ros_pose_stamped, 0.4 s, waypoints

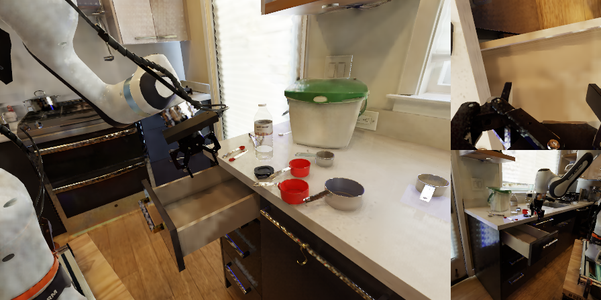R 450 -4 41, 18 -25 -95, -86 43 -27, 82. Camera 80 -479 372, 64 65 -41, 69 -72 -8
pose: {position: {x: 0.4498, y: -0.0041, z: 0.0407}, orientation: {x: -0.512, y: 0.845, z: -0.154, w: 0.013}}
gripper: {position: 0.0818}

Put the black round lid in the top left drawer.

pose: {position: {x: 0.5797, y: -0.1167, z: 0.0585}, orientation: {x: -0.468, y: 0.883, z: 0.008, w: 0.037}}
gripper: {position: 0.0810}
